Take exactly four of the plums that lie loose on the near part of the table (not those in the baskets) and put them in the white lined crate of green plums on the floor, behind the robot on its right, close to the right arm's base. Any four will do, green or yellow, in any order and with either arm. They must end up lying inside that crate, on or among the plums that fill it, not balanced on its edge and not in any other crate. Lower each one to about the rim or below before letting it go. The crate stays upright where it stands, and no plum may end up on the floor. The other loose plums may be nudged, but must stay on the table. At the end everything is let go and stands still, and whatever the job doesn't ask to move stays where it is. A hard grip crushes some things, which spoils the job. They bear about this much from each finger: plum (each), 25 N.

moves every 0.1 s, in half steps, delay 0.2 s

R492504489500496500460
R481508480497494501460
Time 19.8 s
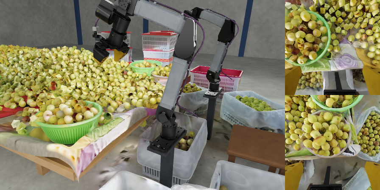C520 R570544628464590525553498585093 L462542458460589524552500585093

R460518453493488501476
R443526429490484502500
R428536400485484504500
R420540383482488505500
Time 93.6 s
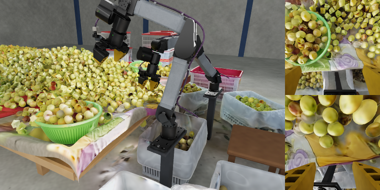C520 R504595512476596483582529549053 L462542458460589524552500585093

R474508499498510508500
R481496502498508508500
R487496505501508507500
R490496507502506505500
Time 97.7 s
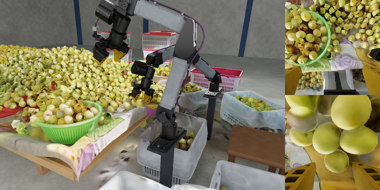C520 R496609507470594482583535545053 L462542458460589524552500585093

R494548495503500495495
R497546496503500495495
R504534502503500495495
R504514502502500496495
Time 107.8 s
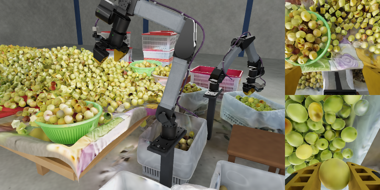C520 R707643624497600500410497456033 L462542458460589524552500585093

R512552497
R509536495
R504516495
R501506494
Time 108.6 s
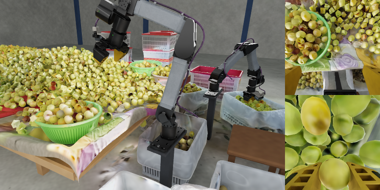C520 R710655625501600502410502457033 L462542458460589524552500585093

R490500489497502507500
R489500490497500507500
R485500491497500507500
R484502492497500505500
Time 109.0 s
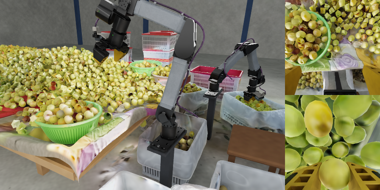C520 R711655625501600502410502457033 L462542458460589524552500585093

R489502495
R491502496
R493500497
R493502497
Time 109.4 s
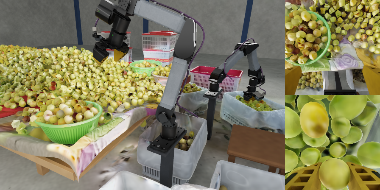C520 R710655624500600501410500457033 L462542458460589524552500585093

R495500497
R495502497
R496500498
hold
hold
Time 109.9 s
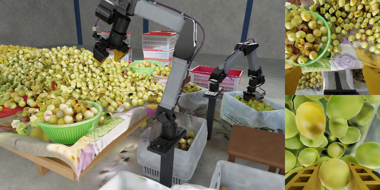C520 R709655624499600501410499457033 L462542458460589524552500585093

hold
hold
R502498501500500500519
R502498501500500500519
R502498501500500500511
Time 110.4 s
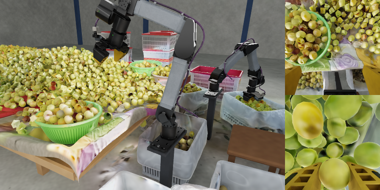C520 R709655624498600501410499457040 L462542458460589524552500585093

hold
hold
hold
R502484501
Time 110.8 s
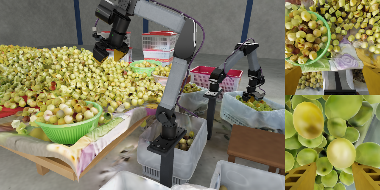C520 R709655624499600501410499457051 L462542458460589524552500585093

R502470501
R498432499
R495392497
R487344494507500486540
R482316492514500471540
R470318484519500465523
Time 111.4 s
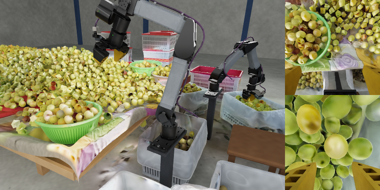C520 R708645623498600501410499457070 L462542458460589524552500585093

R472334485520500461500
R475370488518500466500
R478396490514500471500
R489426495510500478500
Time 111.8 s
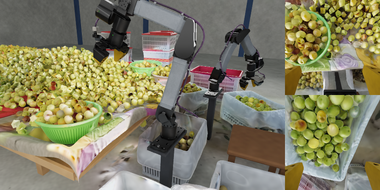C520 R701618620516598509411518458093 L462542458460589524552500585093

R491446496507500486500
R498466499505500489500
R502480501503500493500
R505484504503500493500
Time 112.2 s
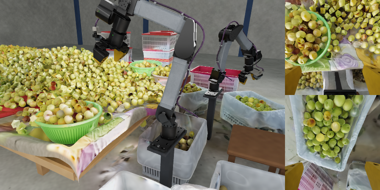C520 R699609619522597512412525459093 L462542458460589524552500585093

R506484505503500493500
R508484506504500491500
R508484506504500491500
R510484507504500491500
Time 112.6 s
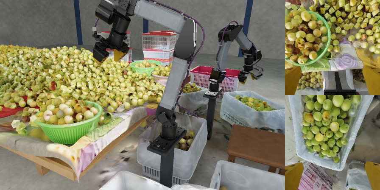C520 R698609618521597512412524459093 L462542458460589524552500585093

R510486507504498491500
R508492506503498495500
R506498505
R506500505
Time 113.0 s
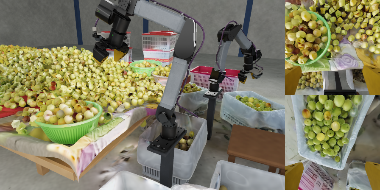C520 R698608618523596513413526459093 L462542458460589524552500585093

R507500503
R505500503
hold
hold
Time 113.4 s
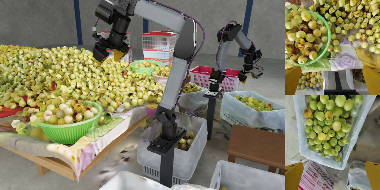C520 R699608619524596513413528459093 L462542458460589524552500585093

hold
hold
hold
hold
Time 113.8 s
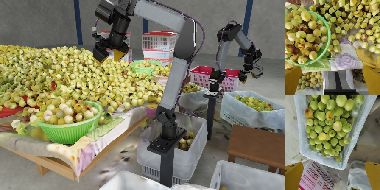C520 R699607619525596514413528459093 L462542458460589524552500585093

hold
hold
hold
hold
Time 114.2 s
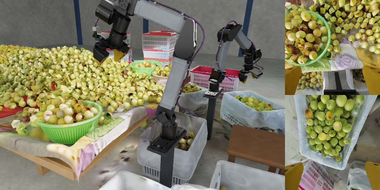C520 R699607619525596514413528459093 L462542458460589524552500585093

hold
hold
hold
hold
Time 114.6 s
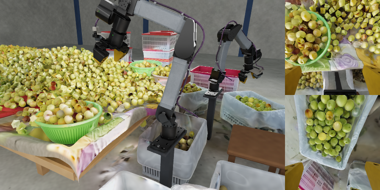C520 R699607619525596514413528459093 L462542458460589524552500585093

done
